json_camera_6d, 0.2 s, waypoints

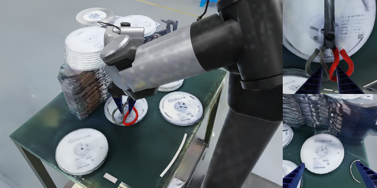R 201 -173 1016, -74 19 64, 38 -67 64, 103. L -59 64 912, -1 86 51, 99 7 -10, 28. Camera 733, -1 -72 -70
{"right": {"position": [0.201, -0.173, 1.016], "rotation": [-0.551, -0.718, -0.425, 0.377, -0.669, 0.641], "gripper": 0.103}, "left": {"position": [-0.059, 0.064, 0.912], "rotation": [0.122, -0.504, 0.855, 0.992, 0.071, -0.100], "gripper": 0.028}}

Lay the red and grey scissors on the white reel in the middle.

{"right": {"position": [0.201, -0.173, 1.016], "rotation": [-0.551, -0.718, -0.425, 0.377, -0.669, 0.641], "gripper": 0.103}, "left": {"position": [-0.072, 0.060, 0.939], "rotation": [0.215, -0.487, 0.847, 0.976, 0.146, -0.164], "gripper": 0.014}}
